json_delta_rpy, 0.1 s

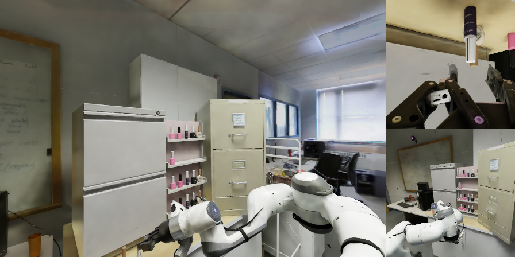R 670 212 108, 73 46 -50, -53 85 0, 46. Camera 35 452 573, 77 -63 1, -63 -77 -1

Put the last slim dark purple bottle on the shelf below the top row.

{"arm": {"position": {"x": -0.1, "y": 0.5, "z": 0.2}, "grip": 0.52}}
